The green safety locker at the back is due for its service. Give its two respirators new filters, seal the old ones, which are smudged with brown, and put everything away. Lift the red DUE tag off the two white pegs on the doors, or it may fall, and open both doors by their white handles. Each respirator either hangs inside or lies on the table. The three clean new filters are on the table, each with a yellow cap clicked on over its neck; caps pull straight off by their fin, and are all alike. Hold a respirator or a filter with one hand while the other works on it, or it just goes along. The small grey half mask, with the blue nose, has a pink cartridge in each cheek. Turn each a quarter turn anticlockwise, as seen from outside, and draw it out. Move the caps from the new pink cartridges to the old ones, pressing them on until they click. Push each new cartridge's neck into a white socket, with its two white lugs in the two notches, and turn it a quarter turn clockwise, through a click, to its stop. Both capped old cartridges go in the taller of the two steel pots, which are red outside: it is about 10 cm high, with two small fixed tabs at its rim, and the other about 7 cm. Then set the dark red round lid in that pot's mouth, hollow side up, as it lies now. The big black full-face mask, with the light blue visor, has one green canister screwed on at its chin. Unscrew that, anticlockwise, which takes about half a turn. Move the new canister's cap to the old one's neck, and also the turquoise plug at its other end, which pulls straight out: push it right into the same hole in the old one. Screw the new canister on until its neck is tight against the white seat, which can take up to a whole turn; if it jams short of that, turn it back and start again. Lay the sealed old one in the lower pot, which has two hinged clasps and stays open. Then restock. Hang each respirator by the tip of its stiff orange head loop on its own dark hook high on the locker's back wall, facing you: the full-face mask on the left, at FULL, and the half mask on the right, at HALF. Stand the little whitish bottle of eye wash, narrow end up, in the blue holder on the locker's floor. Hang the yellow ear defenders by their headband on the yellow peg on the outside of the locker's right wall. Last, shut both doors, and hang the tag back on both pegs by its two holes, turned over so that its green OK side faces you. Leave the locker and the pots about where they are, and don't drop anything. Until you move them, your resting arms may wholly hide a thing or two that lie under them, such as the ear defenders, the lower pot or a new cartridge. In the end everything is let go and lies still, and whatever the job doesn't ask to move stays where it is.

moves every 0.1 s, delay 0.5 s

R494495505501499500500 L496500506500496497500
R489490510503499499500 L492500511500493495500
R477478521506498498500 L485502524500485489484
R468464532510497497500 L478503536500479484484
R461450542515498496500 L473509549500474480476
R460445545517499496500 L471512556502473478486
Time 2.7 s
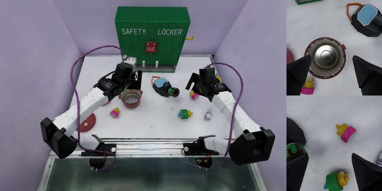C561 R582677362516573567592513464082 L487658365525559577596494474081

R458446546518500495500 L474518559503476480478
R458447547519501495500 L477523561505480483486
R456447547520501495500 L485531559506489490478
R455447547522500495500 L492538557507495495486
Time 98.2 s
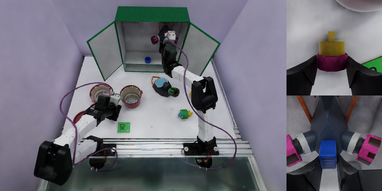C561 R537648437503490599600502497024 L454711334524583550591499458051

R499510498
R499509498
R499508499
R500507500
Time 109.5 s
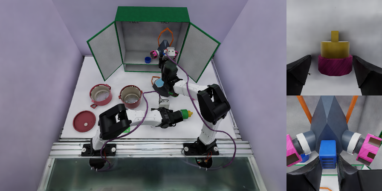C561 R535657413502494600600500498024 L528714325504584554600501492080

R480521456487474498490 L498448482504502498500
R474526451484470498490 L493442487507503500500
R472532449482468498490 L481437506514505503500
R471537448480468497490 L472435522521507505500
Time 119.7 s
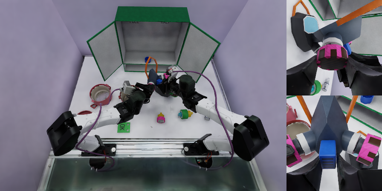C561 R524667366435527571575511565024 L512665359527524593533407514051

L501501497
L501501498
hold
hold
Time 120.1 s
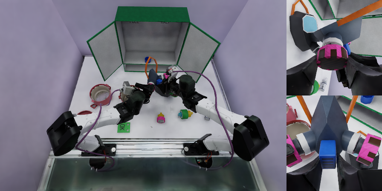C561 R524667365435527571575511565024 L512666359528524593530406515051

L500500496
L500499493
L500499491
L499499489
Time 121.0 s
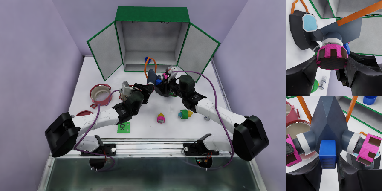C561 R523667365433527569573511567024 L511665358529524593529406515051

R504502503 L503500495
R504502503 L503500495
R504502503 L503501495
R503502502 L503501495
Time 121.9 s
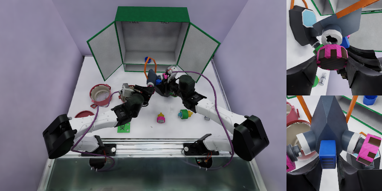C561 R523667365433526570574510567024 L512664354532524592529405515051

R500503499 L495499504
R500502499 L496500503
R501503500 L498500502
R501502500
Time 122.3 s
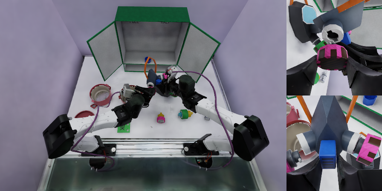C561 R523667365433526570574510567024 L513665353533525591530406515051

R500502499
R500502499
R500502499
R500502500
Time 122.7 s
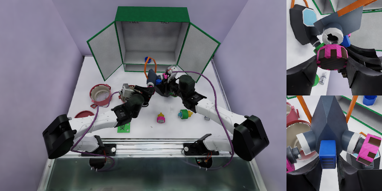C561 R523667365433526570574510567024 L512665354531524592530406515051

R500502499
R501502500
R501502500
R501502500
R500502499
R500502499 L499500496
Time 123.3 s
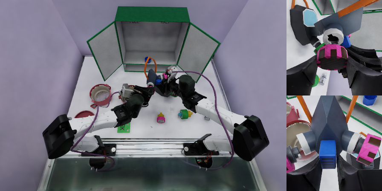C561 R523667365433526570574510567024 L512665354531524592529406515051

R500502499 L498499493
L496498487500501503490
L495497482500502506490
R500502499 L495503480500505514490
L496511480499508523490
L495519485500511533490
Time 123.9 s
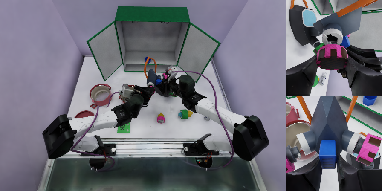C561 R523667365433526570574510567024 L511665354531524592529405515051

L495523487500514540490
L498518488501518542490
L500513488501520542490
L500513486502522542490
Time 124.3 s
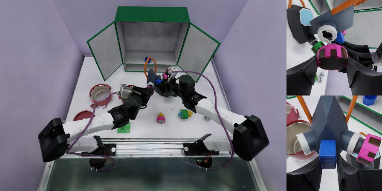C561 R523667365433526570574510567024 L510661350532522592531406512051

L501516485501524542490
L500519484501525543490
L500520485501526543490
L500521485501526542490
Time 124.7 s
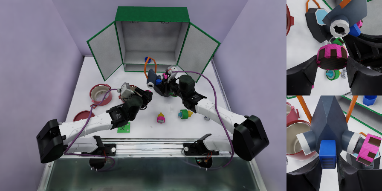C561 R523667365433526570574510567024 L508666347532532589560420507051

L499521485501527542490
L499520484501528541490
L499518484501529540490
L499517484500530539490
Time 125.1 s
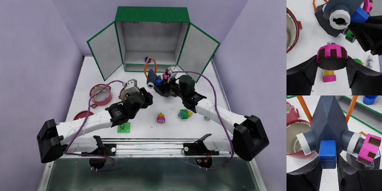C561 R523667365433527570574510567024 L508668345535540585581442493051

L498517484500531538490
L498517484500532538490
L498517483500532537490
L498516484500533536490
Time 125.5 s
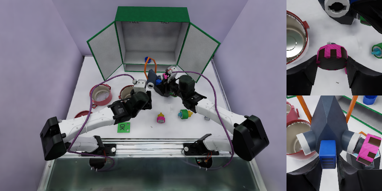C561 R523667365433527570574510567024 L507673343536552577593478471051

L498515484499534535490
L497515484499535534490
L497515484499535533490
L497515483498536532490
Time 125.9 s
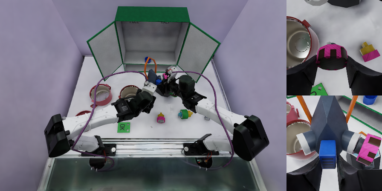C561 R523667365433527570574510567024 L506677340536562570587505451051

L497514484498537532490
L497513484497538531490
L497513484497538530490
L497514483496539529490
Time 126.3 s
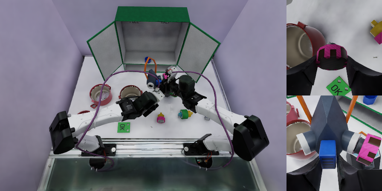C561 R523667365433527570574510567024 L506682337533573560561532427051

L497514483495539528490
L497514483494540527490
L496514483493540526490
L496514482493541525490
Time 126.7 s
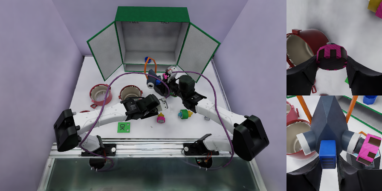C561 R523667365433527570574510567024 L505686334529582550525544414051

L496514481492542525490
L496514481491543523490
L495514481490543523490
L494515481489542521490
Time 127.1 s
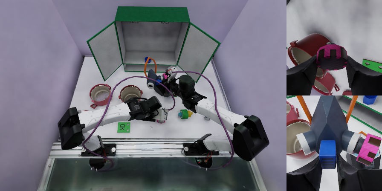C561 R523667365433527570574510567024 L504690331524589539485543411051

L493515481488542521490
L493514481488540519490
L493513481487539518490
L494512481487535515490
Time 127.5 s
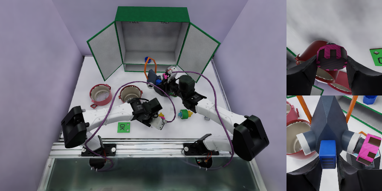C561 R523667365433527570574510567024 L503694328518594529447534422051

L494511482487532514490
L493512483488527512490
L492513484488523511490
L492518486490517509490
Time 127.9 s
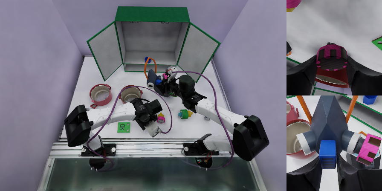C561 R523667365433527570574510567024 L502698325511598518418519445051

L492524486491512509490
L491528487492508508490
L491530487492505507490
L492526488493504505490
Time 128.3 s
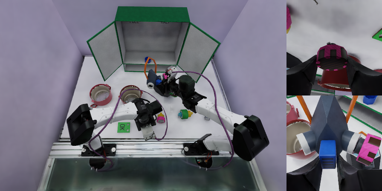C561 R523667365433527570574510567024 L502700322506599510405508469051

L494521489493503504490
L494516490494502504490
L494514490494502505490
L493512490494502505490
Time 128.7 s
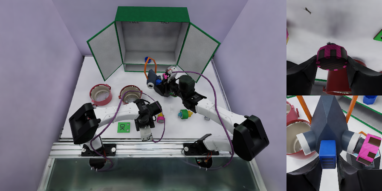C561 R523667365433527570574510567024 L501704321503600507402504479051

L491511489493502505490
L490510488493502506490
L490509488493501506490
L490509488493501506490
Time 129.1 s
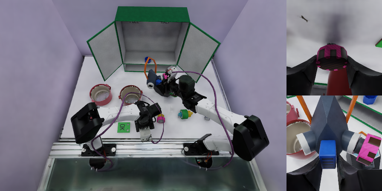C561 R523667365433527570574510567024 L501709321503600506402504481051

L490509488493501506490
L490508489494501506490
L491504491495501505490
L493501494497501503490
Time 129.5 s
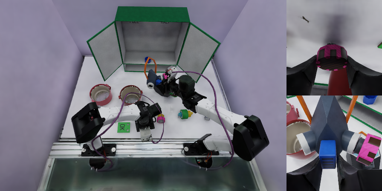C561 R523667365433527570574510567024 L502710321503600507402505481051

L495500496
L496500496
L496500496
L496500496
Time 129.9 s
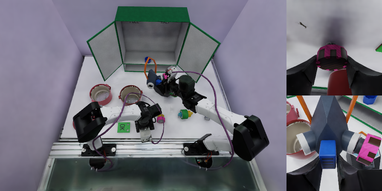C561 R523667365433527570574510567024 L501712320501600503402502481051

L497500497
L499500497
L499500498
hold
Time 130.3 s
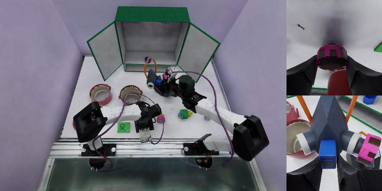C561 R523667365433527570574510567024 L501712320500600503402501482051

hold
hold
L500500499500500500530
L500500499500500500530
